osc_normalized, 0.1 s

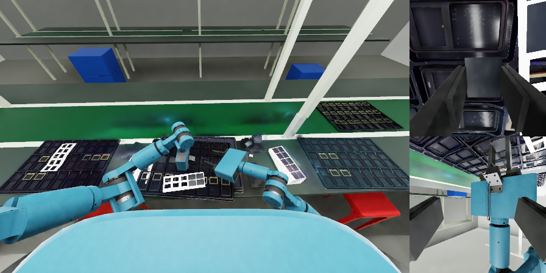R 430 -33 203, 53 76 -38, -82 57 1, 67. L 466 106 72, 1 1 -100, -100 6 -1, 30. Base. Head 0 48. Camera 63 2 770, 66 -1 -75, -1 -100 0

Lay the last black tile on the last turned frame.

[0.000, 0.000, 0.000, 0.000, 0.000, 0.000, -0.89, 0.100, 0.028, 0.014, 0.000, 0.000, 0.000, 0.29, 0.000, 0.000, 0.000, 0.000, 0.000]
